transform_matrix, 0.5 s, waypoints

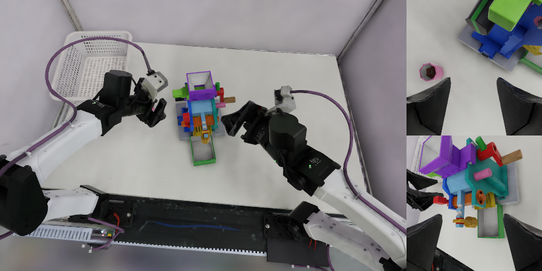R 245 -92 226, 82 46 -33, 18 -77 -61, 85. L 321 159 144, 60 -53 -59, -70 -71 -7, 63. Camera -122 -14 829, 46 2 -89, 7 -100 1
right matrix: 0.540 0.185 0.821 0.245 -0.441 -0.769 0.463 -0.092 0.717 -0.612 -0.334 0.226; gripper: 0.085
left matrix: 0.389 -0.696 0.603 0.321 -0.455 -0.715 -0.531 0.159 0.801 -0.067 -0.595 0.144; gripper: 0.063

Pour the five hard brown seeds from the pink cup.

right matrix: 0.518 0.213 0.829 0.247 -0.435 -0.769 0.469 -0.088 0.737 -0.603 -0.306 0.230
left matrix: 0.381 -0.270 0.885 0.339 -0.187 -0.959 -0.212 0.182 0.906 -0.085 -0.416 0.104; gripper: 0.064
